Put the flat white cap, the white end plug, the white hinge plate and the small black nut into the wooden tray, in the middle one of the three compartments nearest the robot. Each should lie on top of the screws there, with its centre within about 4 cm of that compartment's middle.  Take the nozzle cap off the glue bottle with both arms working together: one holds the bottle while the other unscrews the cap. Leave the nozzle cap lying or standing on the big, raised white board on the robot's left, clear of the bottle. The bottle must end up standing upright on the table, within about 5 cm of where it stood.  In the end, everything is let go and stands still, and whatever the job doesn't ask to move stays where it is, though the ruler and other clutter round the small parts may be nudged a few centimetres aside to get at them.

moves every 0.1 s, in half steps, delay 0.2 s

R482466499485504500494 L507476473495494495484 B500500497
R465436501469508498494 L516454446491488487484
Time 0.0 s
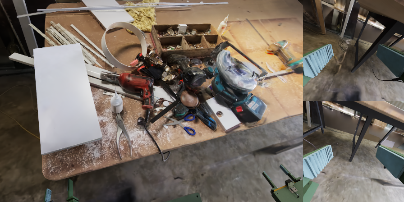C559 R678707291478538590590473534086e759726221 L438706270476537590588469536086e389723185 E500497

R460424504462510496491 L520444437489486487478
R459426506461510498492 L520444437488486489483
R457426506461510498490 L517442449487484486485
R458426504464510497492 L516440461487484486489
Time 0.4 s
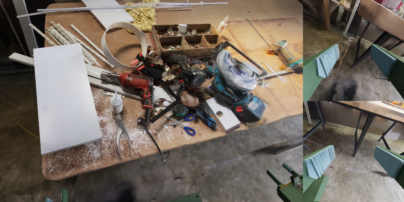C559 R672693291481555582592481534076e749702212 L440697259471544585581464546059e393710187 E500497

R456426503464510497490 L511440480487484486495
R456424503463510499492 L506440493485482484500
R455424505463510499490 L505442497486482482500e547430485
R455424505462510497492 L505442497485482484500e551432478
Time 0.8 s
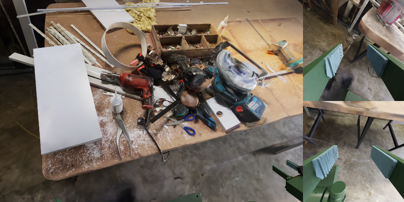C559 R663675290486574566594490532064e729675214 L442684253467555577570460559047e401694188 E500497

R455426505462510497490 L503438495485480484500
R453426505463510499492 L505440495485480484500
R455424505470506497493 L509442498485482484500
R457424508476504496495 L510444500486482482500e566436482
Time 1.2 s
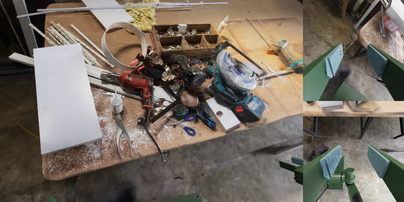C559 R655658289489589544597498526051e705656225 L442672252464567565555459572047e411680186 E500497

R456426510488502497500 L515446506486482482500e562426476
R470456505495504495500 L512466501494490490500
R474454504499502498500 L512464503492490492500
R484462504492500498500 L507474504494492492500
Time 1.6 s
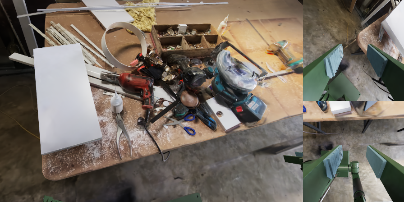C559 R646643290491594532597501525046e679644233 L443661252465577554541460582047e422667184 E500497

R478454505496500499500 L515468508490488491500e523430483
R484460504491502496500 L511476507492492492500e515436473
R478454505497500497500 L517464504494490490500
R483464504495500497500 L512474503494492492500
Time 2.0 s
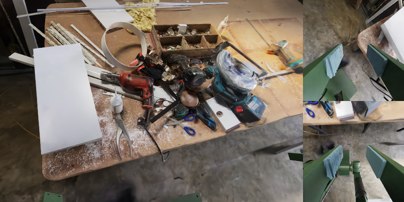C559 R643634290491595531597501525046e677635234 L445656253466582547532463587047e424656183 E500497

R493480502489500495500 L507490504
R484464504494500499500 L514478510494492492500e516440487
R484462504492502498500 L515476508494492492500e518438480
R478456505498500500500 L518468509492488492500
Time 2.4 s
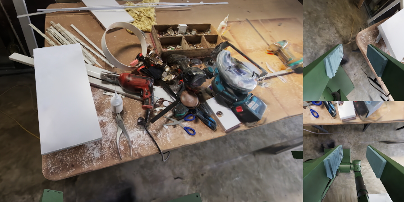C559 R640627290492596527597501525046e676625235 L447652253468585542525465590047e424646182 E500497

R484462504491500496500 L515476508494492492500
R489470503489502495500 L513484507495496495500
R489472503491500496500 L511484505495496495500e502450490
R488472505495500497500 L511482507495494495500e511448488
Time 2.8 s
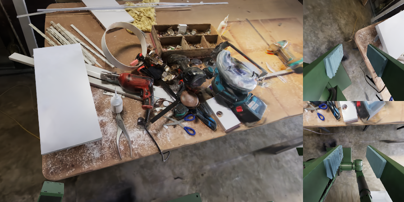C559 R637619290493597524597501525046e675615237 L450647255470588537518467593047e427634181 E500497

R488474505 L511482507495494495500
R486476505497500497500 L513482507495494495500
R489476503 L513484505495494495500
R491480504497500497500 L511486505497496495500
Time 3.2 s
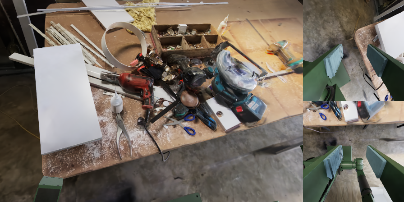C559 R635613290494598521597501525046e675606238 L451644256472590533513469594047e427625180 E500497

R478462505500500500500 L520474511492490490500e523444506
R483464504494502499500 L516478510494492492500e516440500
R478456505498500500500 L519470513492490492500
R484462506491500496500 L515476508494492492500
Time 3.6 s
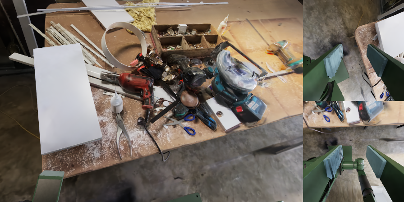C559 R632607290494598520597501525046e673599240 L454641258475593528506473596047e429617181 E500497

R489470503489502495500 L513484505495494495500
R489472503491500496500 L511484505495494495500
R488472505495500497500 L511482507495494495500
R486474505497500497500 L511482507495494495500
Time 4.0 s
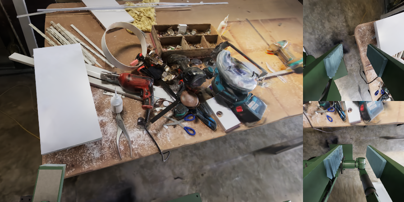C559 R629600290495599515597501525046e672590242 L457637259478595523500476597047e430607183 E500497

R487476503497500497500 L513484507495494495500
R489476503 L513484507495494495500
R491482504497500497500 L511486505495496495500
R478462505500500502500 L520474511492490490500
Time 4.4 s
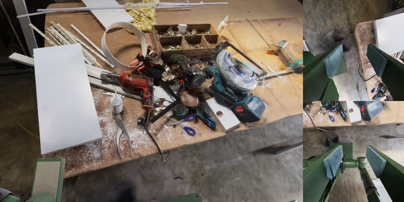C559 R627594290496599513597501525046e671582244 L458634261481596520494479598047e429599185 E500497

R482464506494502499500 L516478510494492492500
R478456505498500500500 L519470513492490490500
R483462504491500494500 L516476508494492492500
R489472503489502493500 L511484507495494495500
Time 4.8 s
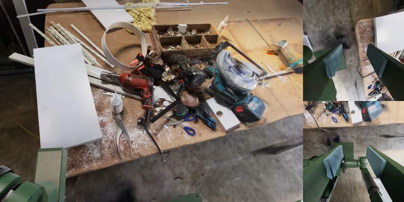C559 R623587290495599512597502525046e670574246 L462630263486598515488484598047e430591188 E500497

R489474503491500494500 L511484505495494495500
R488472505495500497500 L511482507495494495500
R488474505 L511482505495494495500
R489478503496500499500 L511484505495494495500
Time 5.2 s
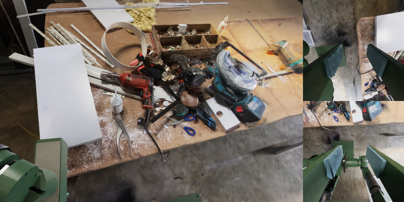C559 R621580290497600508597501525046e669565248 L464627264489599511482488598047e429581191 E500497

R489480503 L511486507495496495500
R490480506497500497500 L511488507495496495500
R493490504 L507492504
R481468503501500502500 L518476509494490492500
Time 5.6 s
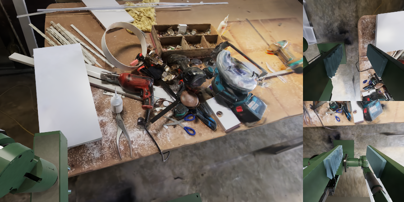C559 R619575290498600506597501525046e668559250 L465624265493599507478491597047e429575193 E500497

R483468504495500497500 L516480508494490492500
R478456505496500501500 L519470513490490489500
R484462504491502496500 L516476508494492492500
R493482502492500492500 L507490504
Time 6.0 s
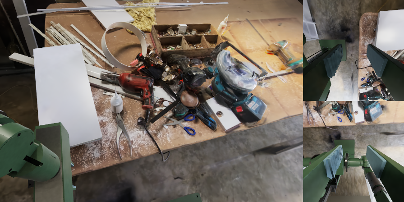C559 R616569290497600504597502525046e666553251 L468620267497600503473497596047e429569195 E500497

R499496504495500495500 L502496500
R499502504e498506500 Le506502501
R499504504e494514499 Le508508502
R497506503
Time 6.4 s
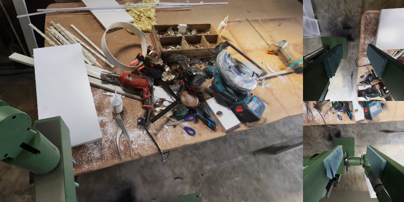C559 R615565290499600501597500525046e665546254 L470618268500600501470499596047e428562197 E500497

R497506503e496510499
R500502502e497510497
Re499510498
E500756
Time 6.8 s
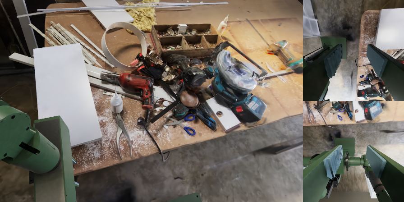C559 R614565290499600501597501524046e665546254 L470618268500600501470499595047e428563197 E500500

E500756
E500714
E500644
E500573
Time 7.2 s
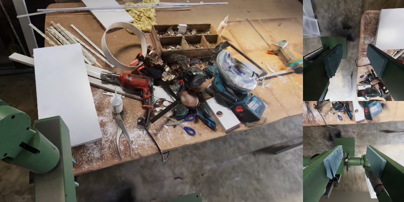C559 R614565290499600501597501524046e665546254 L470618268500600501470499595047e428563197 E500523

E500519
hold
B505502500
B509504500
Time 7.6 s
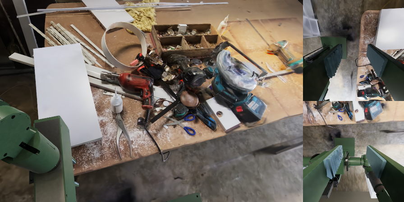C559 R614565290499600501597501524046e665546254 L470618268500600501470499595047e428563198 E500548

B514505500
B517506500
B518507500
B518507500
B518508500
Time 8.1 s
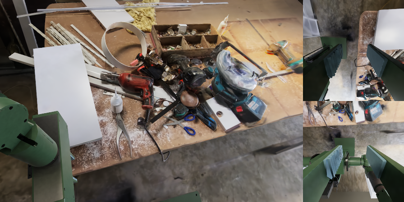C559 R613565293499600501597501524046e664546257 L468618271500600501470499595047e426563200 E500548

B518508500
B518508500
B518507500
B518507500
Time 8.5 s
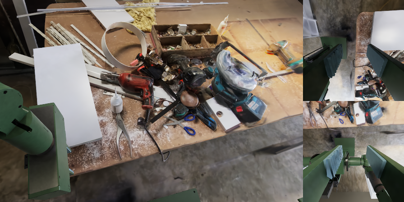C559 R610565297499600501597501524046e661546261 L465618275500600501470499595047e423563204 E500548

B518507500
B518507500
B518508500
B518508500
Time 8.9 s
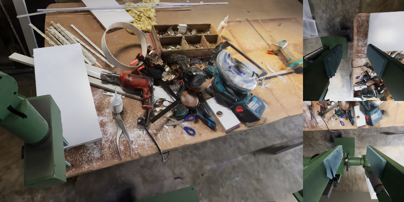C559 R607565301499600501597501524046e658546265 L462618279500600501470499595047e421563208 E500548

B518508500
B518507500
B518507500
B518507500
